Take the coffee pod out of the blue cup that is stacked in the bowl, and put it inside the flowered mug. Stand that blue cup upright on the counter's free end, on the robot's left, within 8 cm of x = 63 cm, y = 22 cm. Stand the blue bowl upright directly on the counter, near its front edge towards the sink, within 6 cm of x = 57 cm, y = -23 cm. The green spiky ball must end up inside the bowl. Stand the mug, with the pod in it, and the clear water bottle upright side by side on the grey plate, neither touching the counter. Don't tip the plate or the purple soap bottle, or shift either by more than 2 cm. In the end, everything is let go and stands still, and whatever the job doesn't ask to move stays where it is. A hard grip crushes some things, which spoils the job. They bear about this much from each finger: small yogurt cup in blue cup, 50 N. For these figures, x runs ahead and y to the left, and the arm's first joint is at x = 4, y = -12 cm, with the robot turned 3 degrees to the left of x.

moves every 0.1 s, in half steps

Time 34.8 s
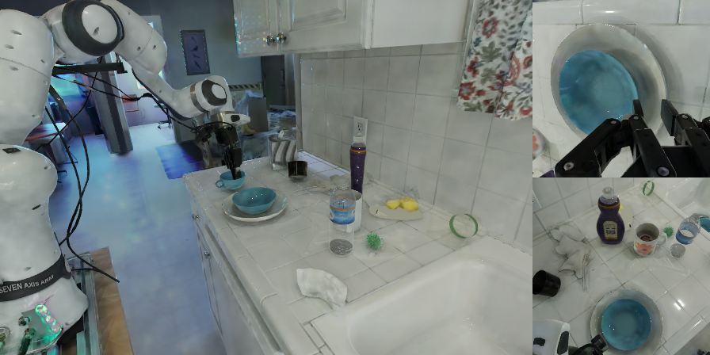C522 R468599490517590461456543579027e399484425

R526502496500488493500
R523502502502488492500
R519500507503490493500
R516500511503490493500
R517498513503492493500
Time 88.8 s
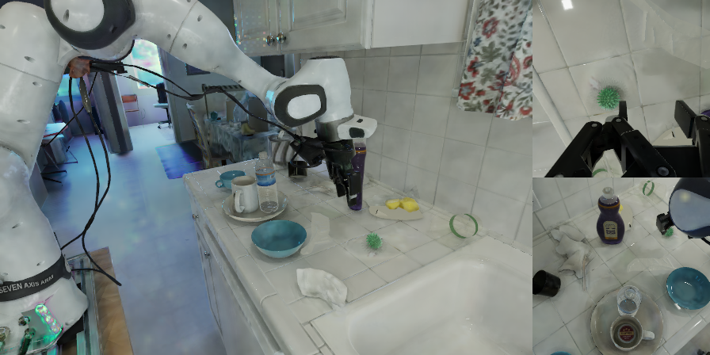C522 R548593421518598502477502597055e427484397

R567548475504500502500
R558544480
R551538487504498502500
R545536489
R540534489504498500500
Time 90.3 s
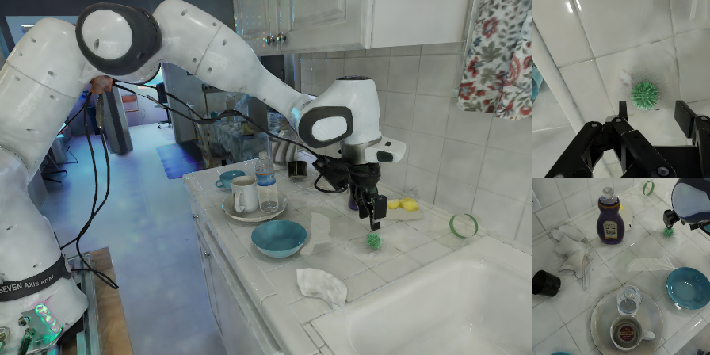C522 R558602411517599501481502598055e438495396

R518514510504496500500
R517514508504496500500
R516514507
R511510503
R507504500
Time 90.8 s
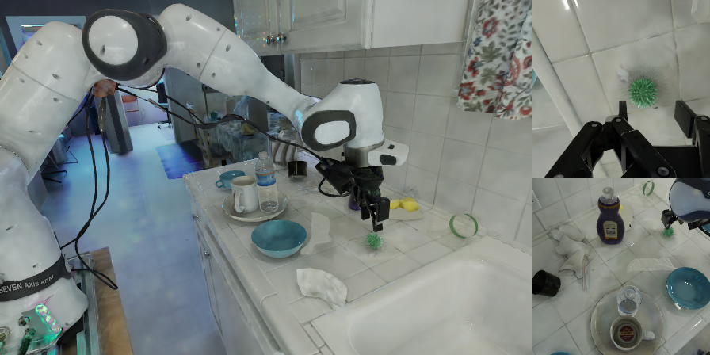C522 R560604412517599503479501598055e439497396

R503500501
hold
R497496502
R496498500
R496498500
R494498499
R494498499
R494498499
R494498499
R494498499
R494498499
R494498499
R494498499
R496498500
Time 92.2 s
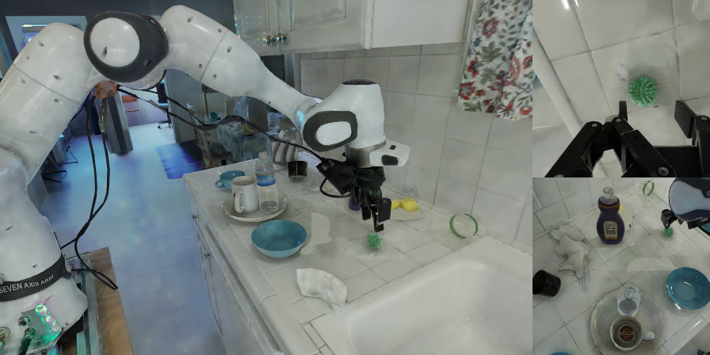C522 R561604412517599503479500598055e439498396

R497498499
hold
hold
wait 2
R508518502
R515534502
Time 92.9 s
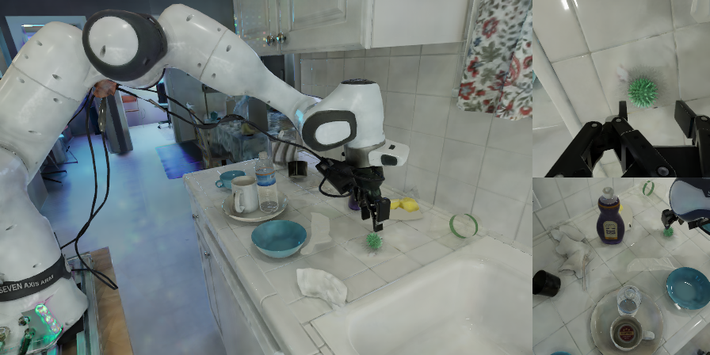C522 R560604412516599503479500598055e439497396

R518548503
R523556502
R527554502
R533548501
R536536501
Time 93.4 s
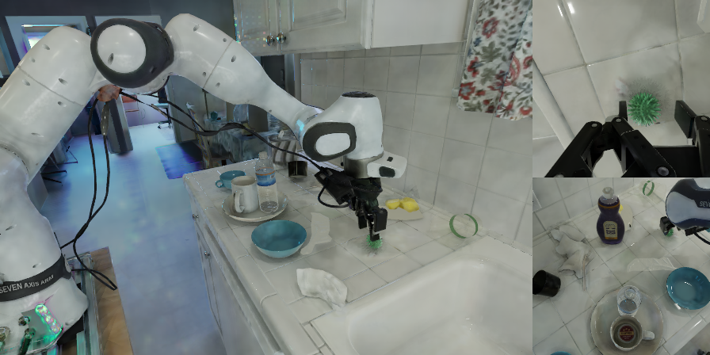C522 R559612412514599503479500598055e441500397

R534532502501500494500
R533528503501500494500
R532530502503500493500
R530530503503500493500
R529530501500500493500
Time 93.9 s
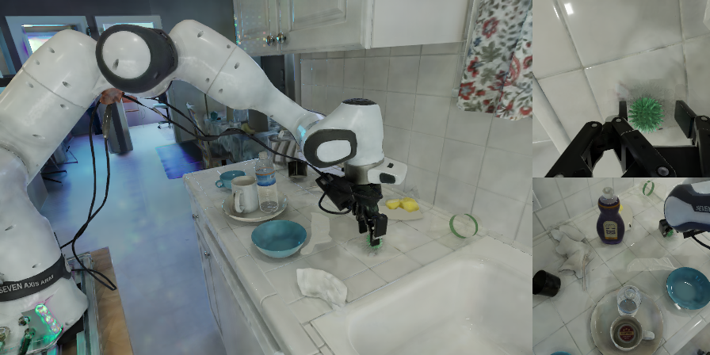C522 R559615412514599503479500598055e442502397

R529524501500500493500
R529518501500500493500
R529514501501500494500
R527512502501500494500
R527512502501500494500
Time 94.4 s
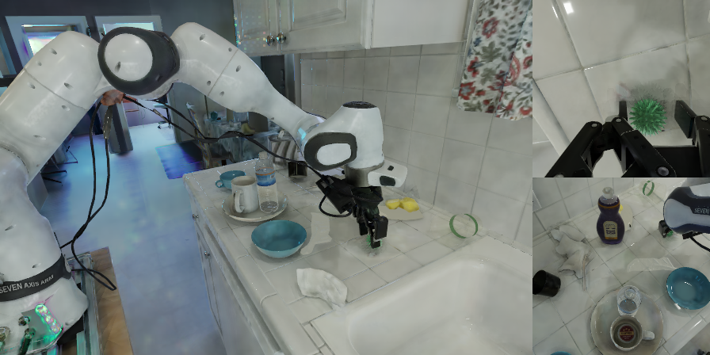C522 R560616412514599503479500598055e443503397

R524512501
R519510500
R513506502
R506500501
hold
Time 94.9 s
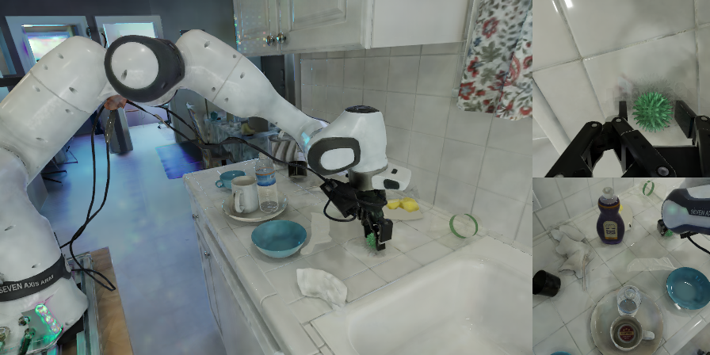C522 R563618412516599503480500598055e444506397

R498496501
R496496500
R494498499
R494498499
R494498499
R494498499
R494498499
R494498499
R494498499
R494498499
R494498499
R494498499
R494498499
R494498499
R496498500
hold
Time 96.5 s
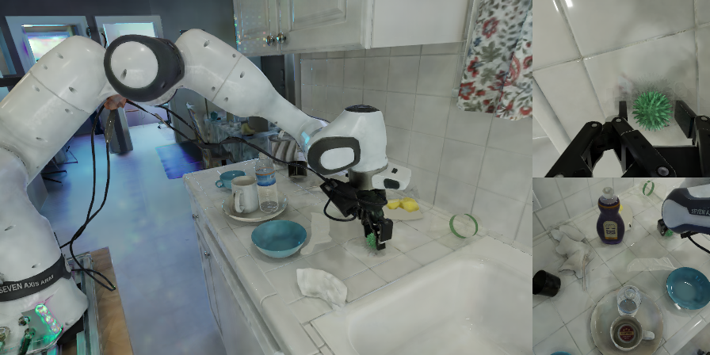C522 R563618412516599503479500598055e444506397

R498500501500500500460
R498500501500500500460
R498502501500500500460
R500502500500500500460
R500502500500500500468
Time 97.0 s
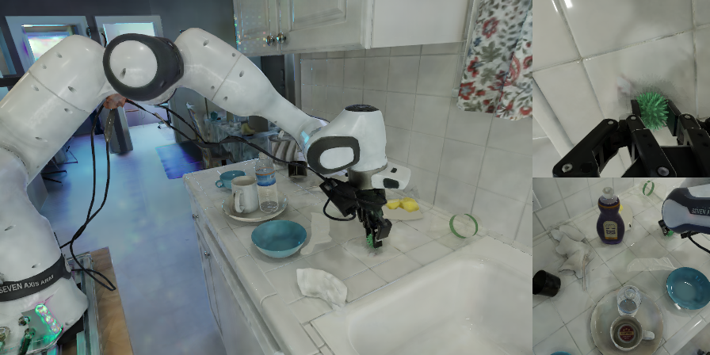C522 R562617412516599503479500598031e444505397

R500502500500500500469
R500502500500500500469
R493480497500500500469
R486458497
R482418497
R477384498
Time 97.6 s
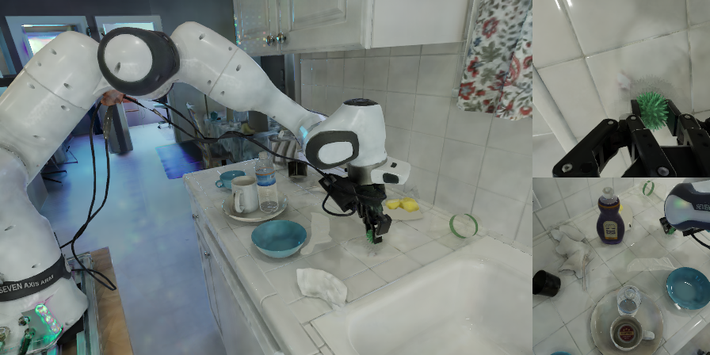C522 R562612412517598505480499598031e442502396

R453364501498496501490
R433356501497494502490
R407398498494494501490
R391440494492494502490
R380478489492494502490
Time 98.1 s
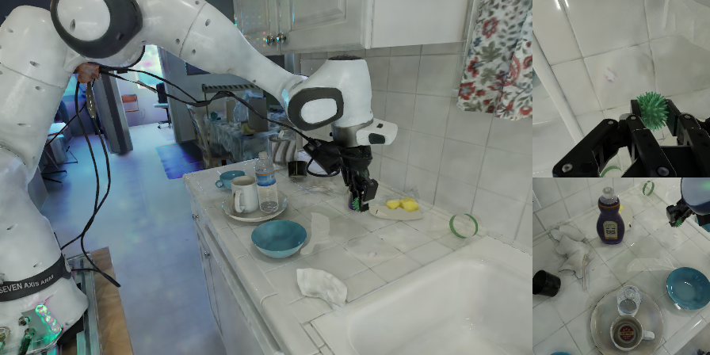C522 R551592415516598507476497597031e431486394

R408496484491496501490
R414500483493498497490
R416500481492498495490
R409498481494498494490
R425494485494498494490
